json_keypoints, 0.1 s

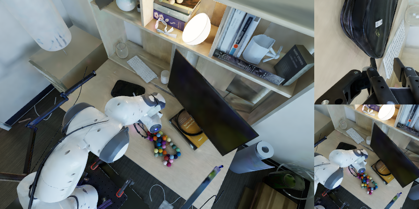R 656 183 62, 46 74 -49, 31 38 87, 32. Camera 282 -257 1076, 35 29 -89, 64 -76 0
{"arm": {"points": [601.2, 94.7, 121.4, 648.3, 173.2, 39.7, 664.5, 193.2, 84.6]}}

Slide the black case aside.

{"arm": {"points": [625.9, 93.8, 120.9, 679.1, 172.9, 43.5, 692.4, 192.3, 90.1]}}
